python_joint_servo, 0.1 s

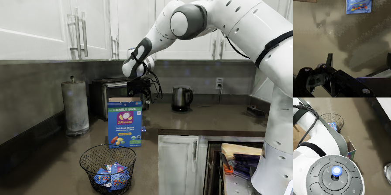R joints -15 46 -21 -83 1 137 38, 635 -443 173, 2 -29 -96, 92 38 -10, 88. Camera 204 519 447, 36 -90 -23, -93 -37 0
arm.servo_j([-0.267, 0.810, -0.366, -1.440, 0.014, 2.382, 0.667])
arm.gripper.move(0.088)

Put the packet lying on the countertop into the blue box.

arm.servo_j([-0.447, 1.011, -0.216, -1.200, 0.174, 2.197, 0.544])
arm.gripper.move(0.087)
